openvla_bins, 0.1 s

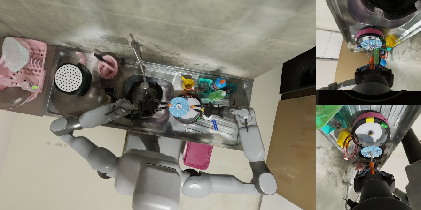R 218 15 1240, -85 -14 52, -21 97 -8, 18. L 66 3 1242, 92 -2 39, -6 -99 9, 18. Camera 1490, 0 -9 -100

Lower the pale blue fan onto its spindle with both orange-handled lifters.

138 129 129 128 128 130 0 138 128 130 128 128 131 12
